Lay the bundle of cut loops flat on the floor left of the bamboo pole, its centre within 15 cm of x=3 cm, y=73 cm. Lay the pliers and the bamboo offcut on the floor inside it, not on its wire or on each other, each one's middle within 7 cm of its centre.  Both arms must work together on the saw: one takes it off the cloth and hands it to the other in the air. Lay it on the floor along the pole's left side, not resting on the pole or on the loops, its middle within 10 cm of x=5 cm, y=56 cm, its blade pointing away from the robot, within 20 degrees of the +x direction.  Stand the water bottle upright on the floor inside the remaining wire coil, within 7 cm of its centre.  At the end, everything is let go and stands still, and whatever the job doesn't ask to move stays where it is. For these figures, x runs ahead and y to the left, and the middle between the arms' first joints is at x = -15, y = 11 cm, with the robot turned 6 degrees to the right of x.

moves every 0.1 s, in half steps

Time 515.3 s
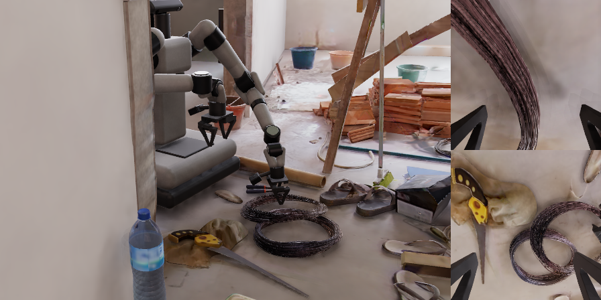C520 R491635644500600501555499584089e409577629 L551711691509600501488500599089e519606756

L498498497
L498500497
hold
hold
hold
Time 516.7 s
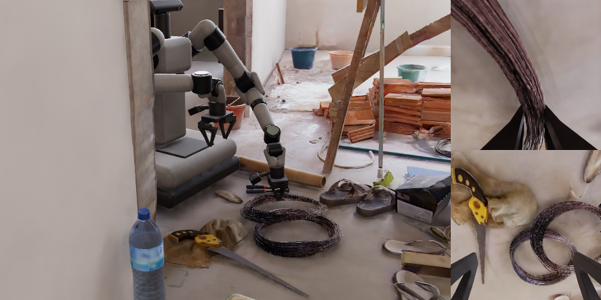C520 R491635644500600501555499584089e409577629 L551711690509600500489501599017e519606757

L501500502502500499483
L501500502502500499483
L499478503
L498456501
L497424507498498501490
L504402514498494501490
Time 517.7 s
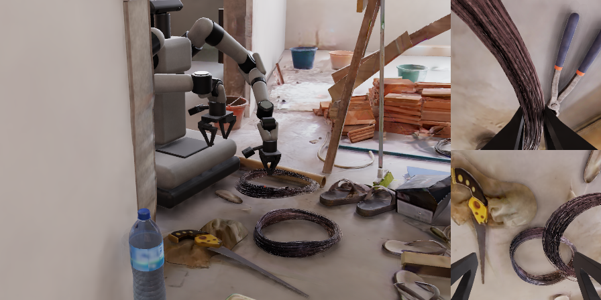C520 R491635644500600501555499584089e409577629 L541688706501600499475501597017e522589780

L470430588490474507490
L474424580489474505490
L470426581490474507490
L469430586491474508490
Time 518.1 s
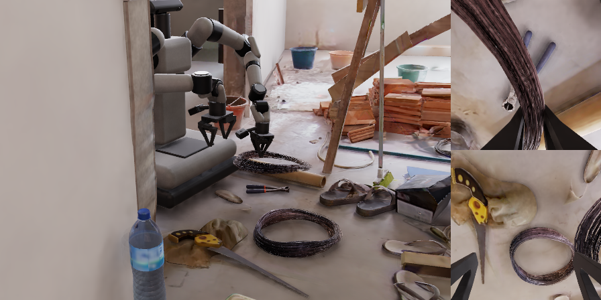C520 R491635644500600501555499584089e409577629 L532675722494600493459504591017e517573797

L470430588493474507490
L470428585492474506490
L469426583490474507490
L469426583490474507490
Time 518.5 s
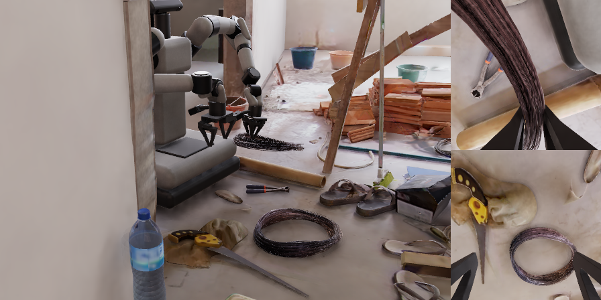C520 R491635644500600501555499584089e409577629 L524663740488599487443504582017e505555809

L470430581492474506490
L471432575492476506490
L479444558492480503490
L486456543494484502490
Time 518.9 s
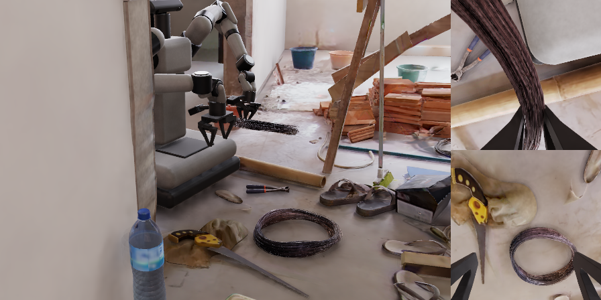C520 R491635644500600501555499584089e409577629 L518652755486597482432503573017e489540815

L495474518496492501490
L499486496e480498506
L502492489e489504505
L507492488
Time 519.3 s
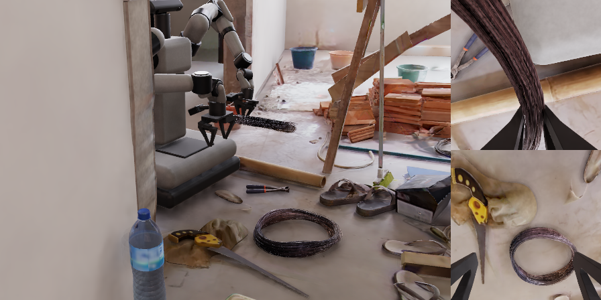C520 R491635644500600501555499584089e409577629 L516651757485597481430503571017e485539816

L513490491
L507494496
hold
hold
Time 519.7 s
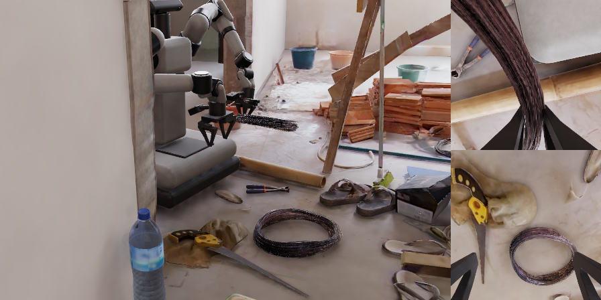C520 R491635644500600501555499584089e409577629 L517650756486597481430504572017e485539816

hold
hold
L503506505500496500490e503502501
L511524519501488504490e515506497
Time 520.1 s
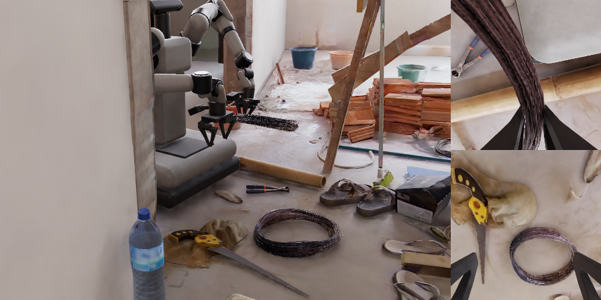C520 R491635644500600501555499584089e409577629 L518650757486597480429504570017e485539816

L522548540503476508490e532516493
L531572564506466513490e547526490
L531594583508456516490e555540489
L536610601512448514490e563552489
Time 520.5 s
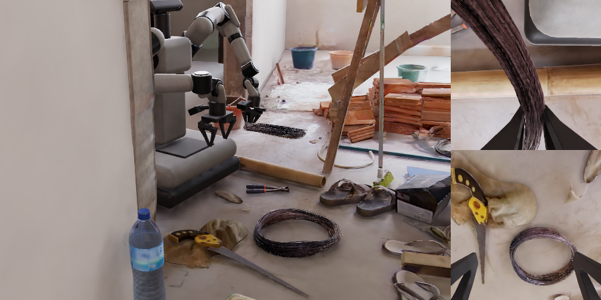C520 R491635644500600501555499584089e409577629 L524662767483596478415497553017e492543814

L533622617515442512490e561566490
L524630633517440508490e557578491
L509634650522438507490e546586493
L499628657526438502490e537592497
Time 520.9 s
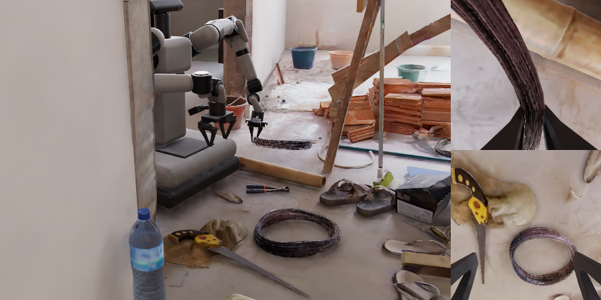C520 R491635644500600501555499584089e409577629 L532689796489598484401490507017e504559812

L490616661528442498490e525592498
L477600660529448497490e513588501
L463584653529454497490e502580503
L459564633527462497490e496566505
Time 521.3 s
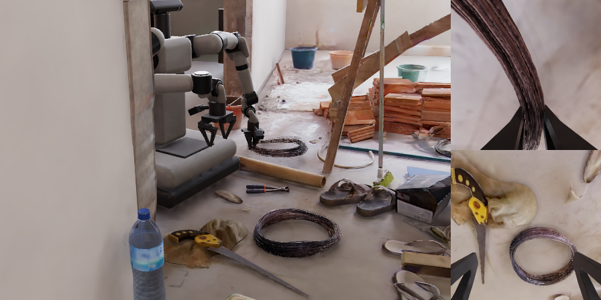C520 R491635644500600501555499584089e409577629 L529707825496600499405496470017e507575812

L460544606522472497490e493550504
L469524569514482500490e495530503
L484510530507492500490e498514501
L491504518
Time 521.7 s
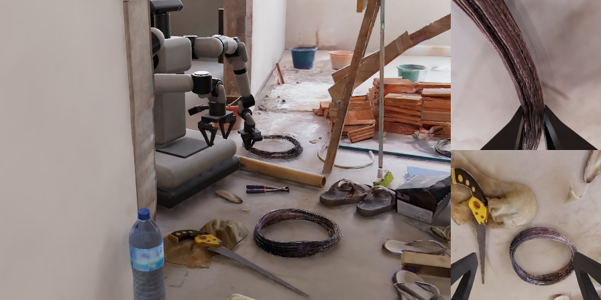C520 R491635644500600501555499584089e409577629 L527711835497600504408499460017e506580813

L487508523507498503490e498510501
L488506522507500503490
L490504521506500501490
L487506528508500502490e498510501
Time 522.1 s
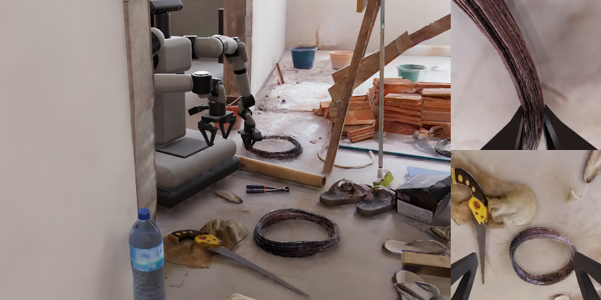C520 R491635644500600501555499584089e409577629 L527711834497600504408499460017e506579813

L488504525508500502490
L486508536511500502490e498512501
L491504533508500502490
L487508535509500503490e498512501
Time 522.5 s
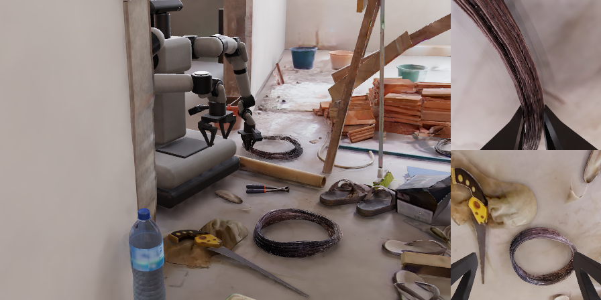C520 R491635644500600501555499584089e409577629 L527711833497600503408499460017e506579813

L489504534508498502490
L486506541511498502490e498510501
L488504532508500502490e498508501
L486508555516498502490e497514502
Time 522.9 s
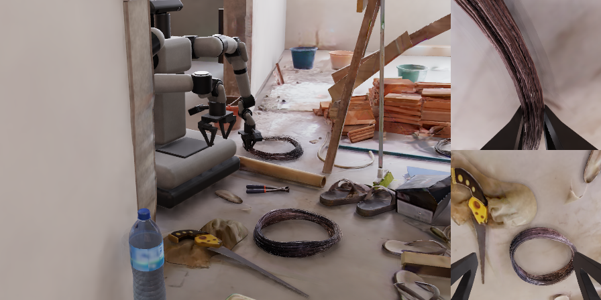C520 R491635644500600501555499584089e409577629 L527711830498600501408498461018e506579813

L489504548514498503490e497510502
L482508563517496503490e497514502
L484506554516498502490
L477506559517498503490e497512502
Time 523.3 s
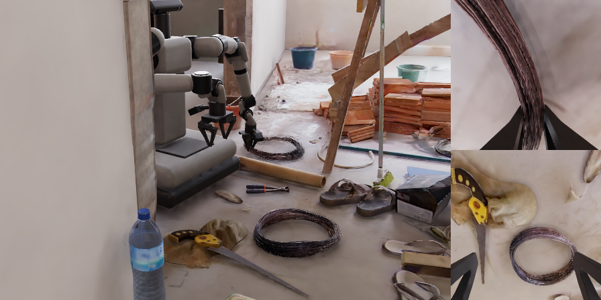C520 R491635644500600501555499584089e409577629 L528711832498600502408499460018e506579813

L482504548514498503490
L475506546513500506490e497508502
L482504538509500503490
L480502531508500504490
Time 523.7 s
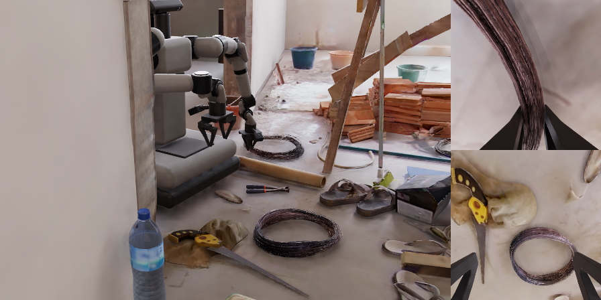C520 R491635644500600501555499584089e409577629 L528711833498600503408500460018e506580813

L476504536511500505490
L483504528508500502490
L482502524507500503490
L484502523507500503490
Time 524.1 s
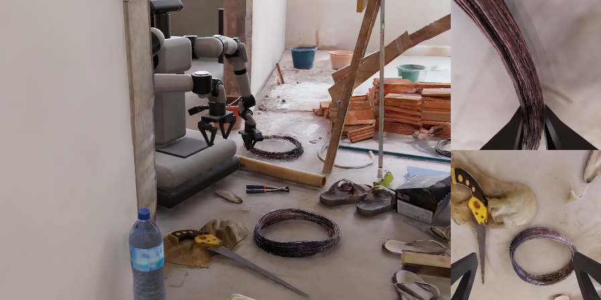C520 R491635644500600501555499584089e409577629 L528711834499600504409500459018e506580813

L483502521505500504490
L483502521505500504540
L483502521507500503540
L483504518505500504540
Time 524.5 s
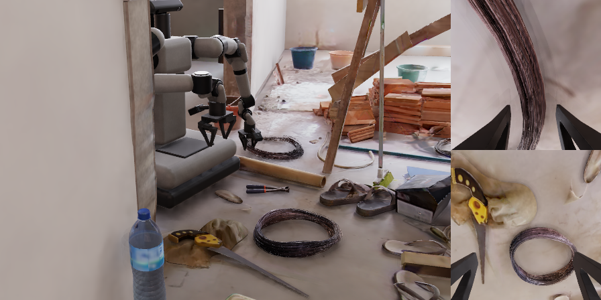C520 R491635644500600501555499584089e409577629 L527711837498600507409501459050e506580813

L489502505501500504522
L496500501499500503508
L496502498
L498502497
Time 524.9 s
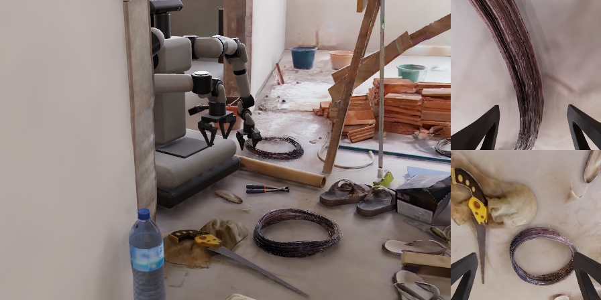C520 R491635644500600501555499584089e409577629 L526711838497600507409501459065e506580813

hold
hold
L499478498
L499456498
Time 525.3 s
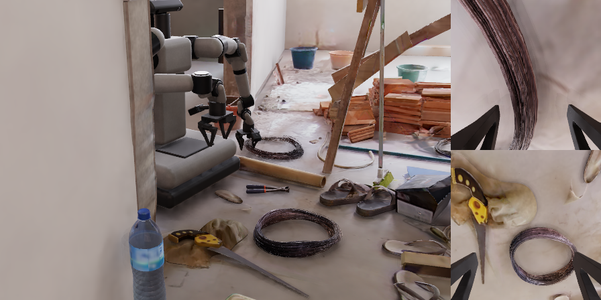C520 R491635644500600501555499584089e409577629 L525710837496600506408499460065e506578813

L504436495500502500500
L517426496503504498500
L521430459500516500500
L524434431499528503500
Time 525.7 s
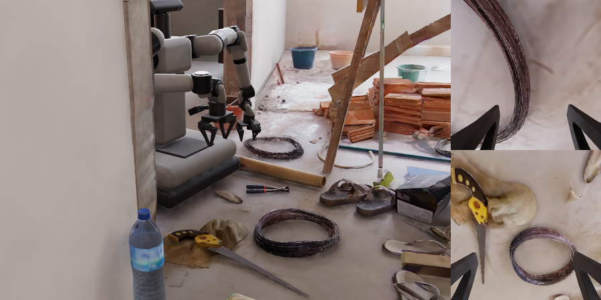C520 R491635644500600501555499584089e409577629 L525699834495600508407498464065e505567813

L531434407498534504500
L532432404501536504500
L531428409501536504500
L530428408499536506500
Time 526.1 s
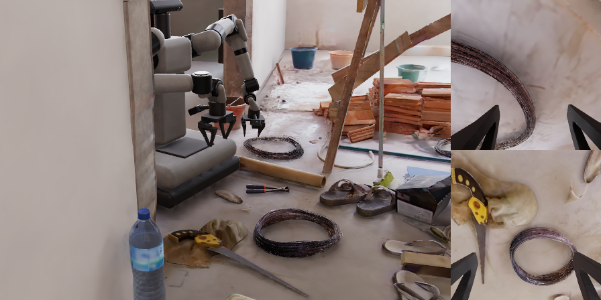C520 R491635644500600501555499584089e409577629 L529687815492599509401493489065e503555813

L531430407501536504500
L532430404501536504500
L529434406499536506500
L526436413498534504500
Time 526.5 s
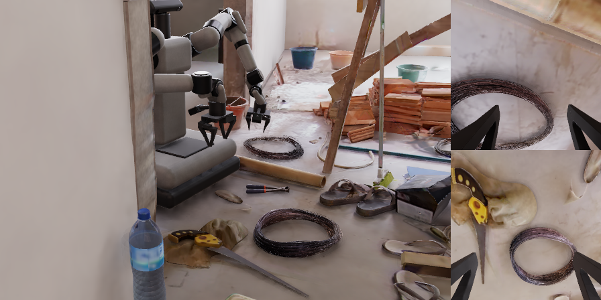C520 R491635644500600501555499584089e409577629 L534672794489599511403487519065e500548813

L522448432499526503500
L516460448501520502500
L509478474500510500500
L503492486
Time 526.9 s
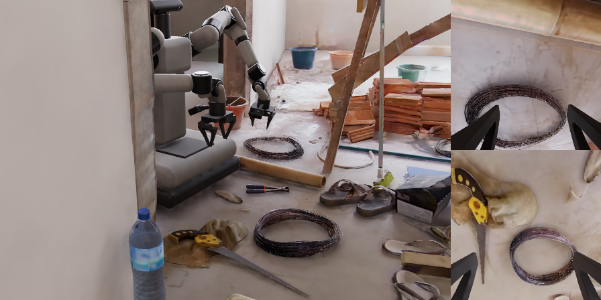C520 R491635644500600501555499584089e409577629 L537666786490599513406486530065e500547812

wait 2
L503502493499502498500e503504501
L511514481497512499500e510518501
L523534458493526497500e522538500
L528552433489538498500e534560497
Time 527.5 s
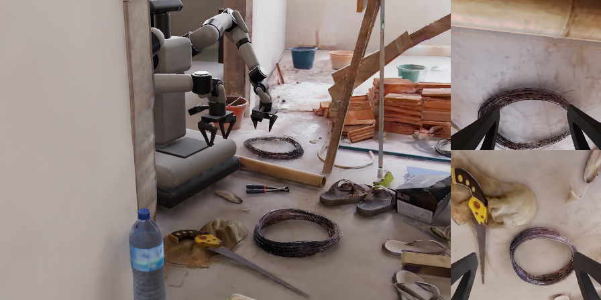C520 R491635644500600501555499584089e409577629 L541670781493599512410489541065e502551812

L525566411487548499500e541576489
L520576397486556500500e545590482
L513582380486564500500e545598470
L505582367489568498500e544602458
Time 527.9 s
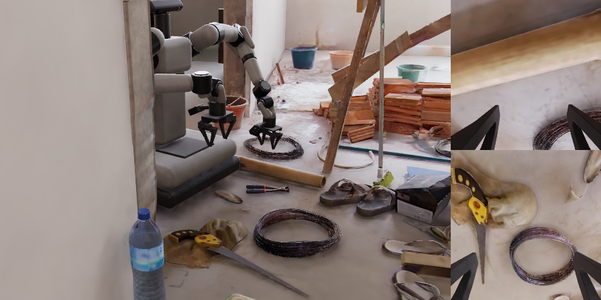C520 R491635644500600501555499584089e409577629 L545685763498600506433494574065e510568808

L498578354489568495500e542604448
L491572350489568495500e535600438
L481566361494566494500e528592433
L478556370497562492500e522582432
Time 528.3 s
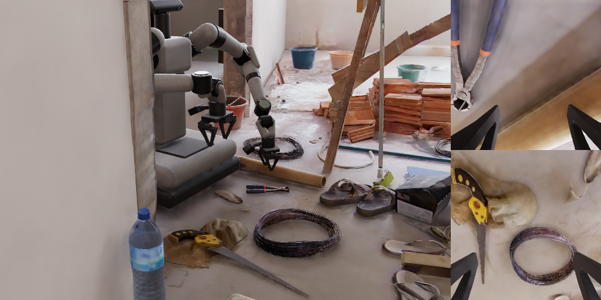C520 R491635644500600501555499584089e409577629 L544697739504600502469499595065e516585798

L476544381497554492500e516570434
L475536401498544494500e509556441
L481524429501534494500e505540453
L490514456501520497500e503524472
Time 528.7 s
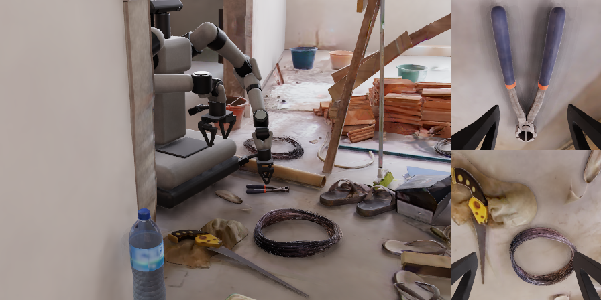C520 R491635644500600501555499584089e409577629 L541704720510599499501501600065e519596787

L493506483500508500500e501510487
hold
hold
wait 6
L501518502
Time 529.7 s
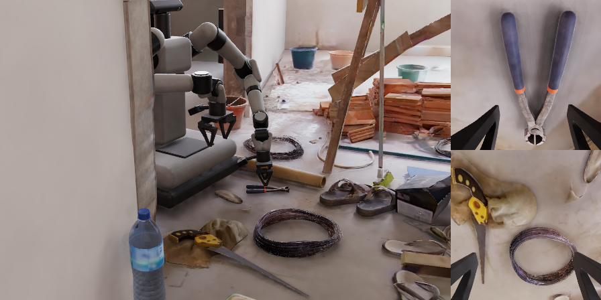C520 R491635644500600501555499584089e409577629 L540705718510599499505501600065e519598785

L501530502502498499500
L497534499
L491516487
L499512488
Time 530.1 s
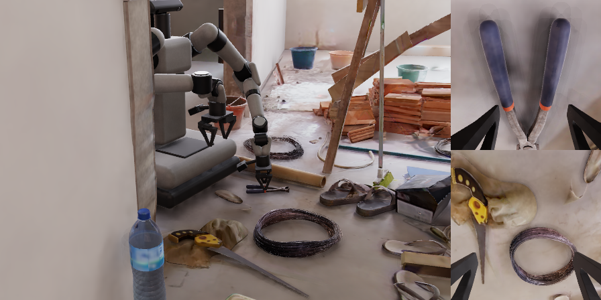C520 R491635644500600501555499584089e409577629 L540711720510599501504498600065e518601784

L503512491
L502514492
L496512491
L496510491
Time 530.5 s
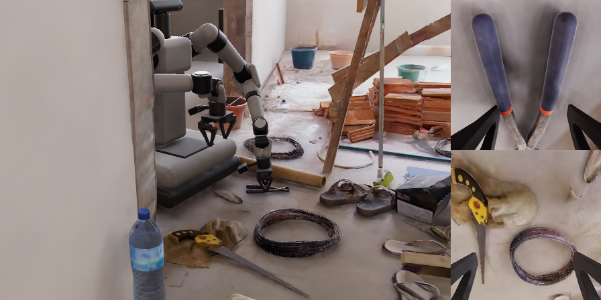C520 R491635644500600501555499584089e409577629 L541713720511599501504498600065e518602783

L497510492
L497510492
L497510492496498501500
L497506492
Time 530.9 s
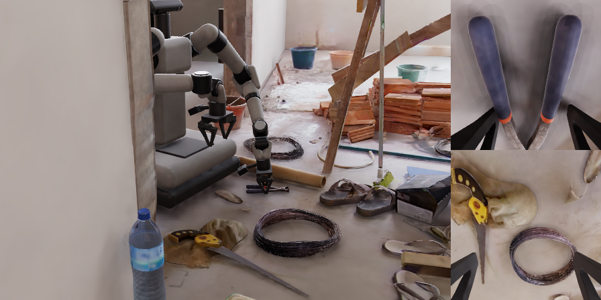C520 R491635644500600501555499584089e409577629 L540715720511599501504499600065e517603782

L499504491
L499502491
L499502491
L497502492
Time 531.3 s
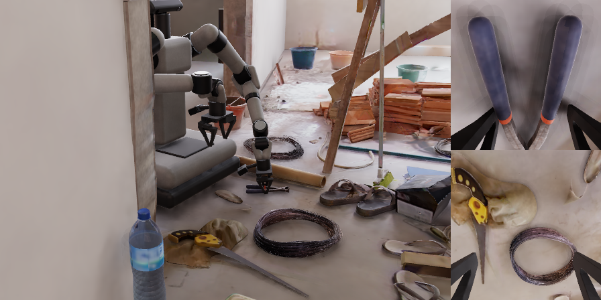C520 R491635644500600501555499584089e409577629 L540715720511599501504499600065e517603782

L497502492
L497502492
L497502492
L497502492
L497502492498500501460
L497502492498500501460
L499502496499498498460
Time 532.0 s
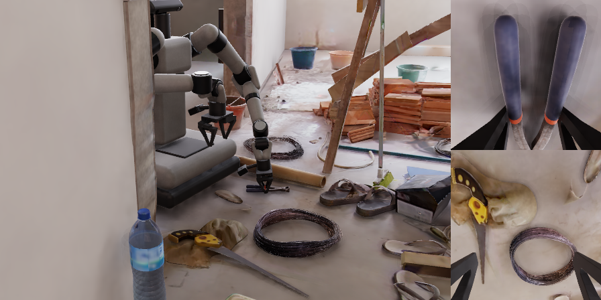C520 R491635644500600501555499584089e409577629 L540715719511599500504500600045e517603782

L499502498500500500460
L496502498500500500460
L498502497500500500460
L498480497
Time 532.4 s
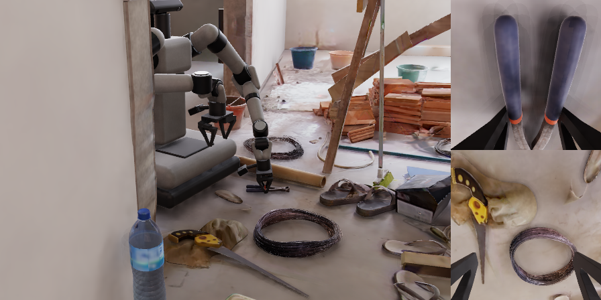C520 R491635644500600501555499584089e409577629 L540715719511599500504500600045e517603783

L496458498
L502422503497496502490
L521396513497490502490
L544394538501478504490
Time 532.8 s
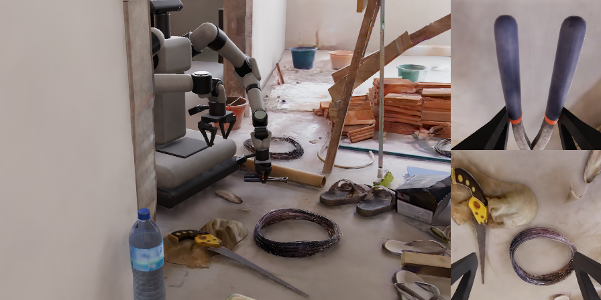C520 R491635644500600501555499584089e409577629 L539702721506600499499501600045e518594789

L549408559504468509490
L546426573504464514490
L546432573503464515490
L545436564503466515490
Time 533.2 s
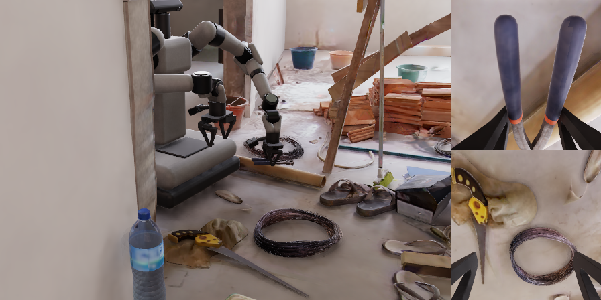C520 R491635644500600501555499584089e409577629 L547689735496600502474497597045e518582796

L539438558504468514490
L533450545504476509490
L528460539502482506490
L518476519501490504490
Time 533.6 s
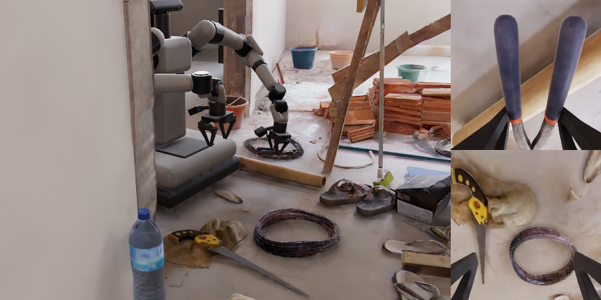C520 R491635644500600501555499584089e409577629 L552681743488599502460493591045e517575800

L508486504
L504490495
L502490492
L503490493
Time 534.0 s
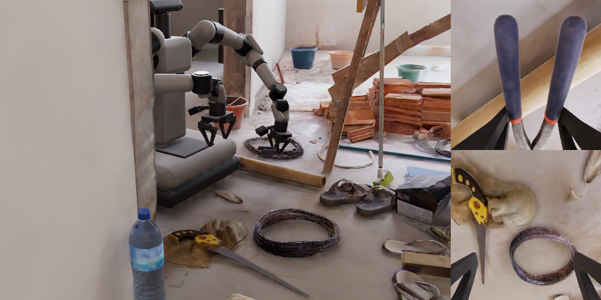C520 R491635644500600501555499584089e409577629 L552681744488599503459492591045e517575800

L503490493
L504492495
L502496496
L501498497
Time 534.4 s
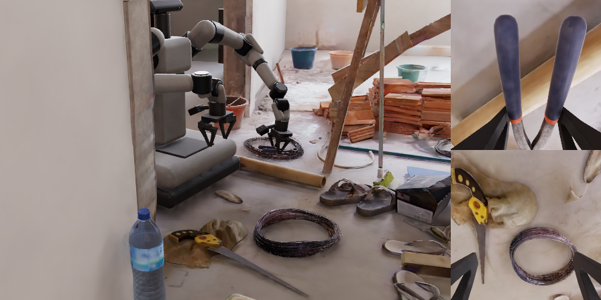C520 R491635644500600501555499584089e409577629 L553680744488599502459493591045e517575800

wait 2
L504504507500494500490e499502503
L517520532499476503490e496510508
L534544576499450506490e491520516
L549570634502424506490e487528523
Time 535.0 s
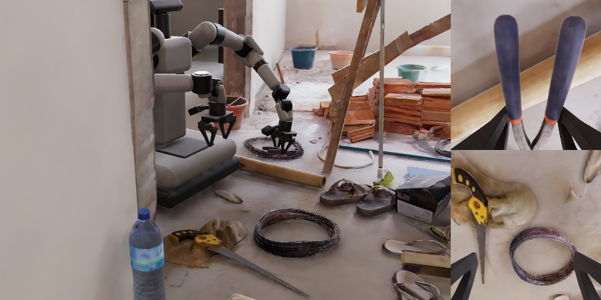C520 R491635644500600501555499584089e409577629 L557682746486599497446495584045e517576801

L550584686508408504490e481532529
L546584720513398501490e480536531
L536576751517394496490e477536530
L520560773523396492490e475532531
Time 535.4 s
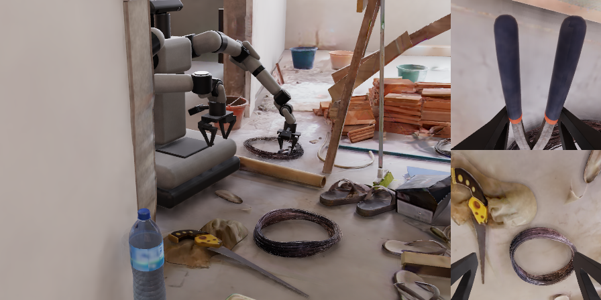C520 R491635644500600501555499584089e409577629 L569698791490599493403492521045e513583807

L503538780528402488490e476528528
L486516767529414485490e478522524
L476500730529428485490e480516521
L475488681525446488490e486512514
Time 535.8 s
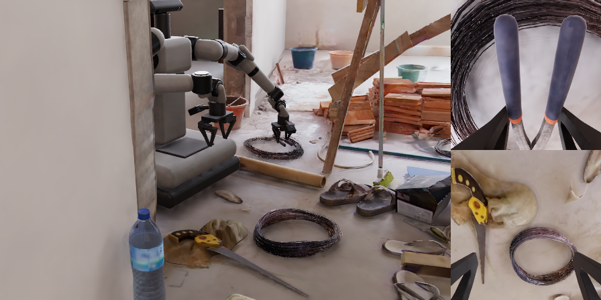C520 R491635644500600501555499584089e409577629 L568700837500600506407502463045e509588812

L481488612517470493490e491506508
L490494553509488496490e496502505
L499496520505496497490
L500496517
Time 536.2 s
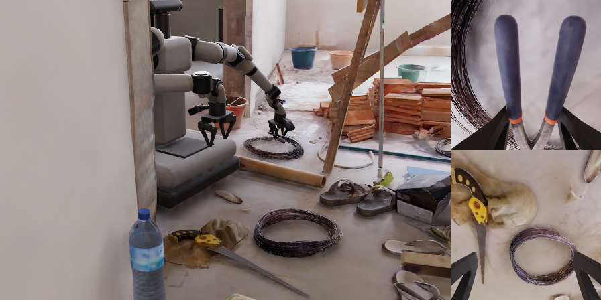C520 R491635644500600501555499584089e409577629 L566700846501600510411505455045e508588813

L501494516
L500494514
L500496514
L498498511
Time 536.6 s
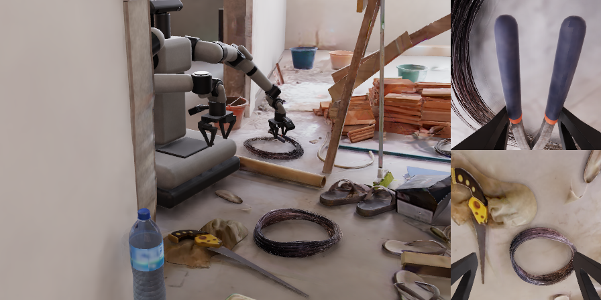C520 R491635644500600501555499584089e409577629 L567699847502599511411507455045e508588813

L497500507
L498500504
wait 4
L506502501e499508498
L516510499499504498490e499524496
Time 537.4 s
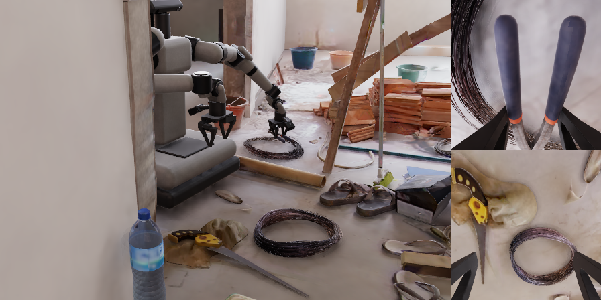C520 R491635644500600501555499584089e409577629 L567699848502599512411507455045e508588813

L526524495498506497490e498544489
L520538491498504497490e495560482
L509552484e493570476
L487562485495498503490e493570471
